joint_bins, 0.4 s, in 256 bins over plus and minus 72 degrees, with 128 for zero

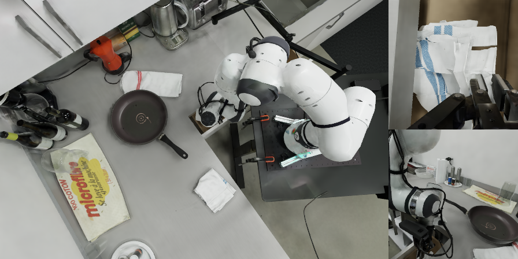R joints -32 62 2 -117 -82 156 18, 344 -217 169, -23 -31 -92, -56 82 -13, 14. Camera 500 114 1448, -1 -19 -98, -100 7 0

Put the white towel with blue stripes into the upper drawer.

129 128 128 128 128 128 128 126
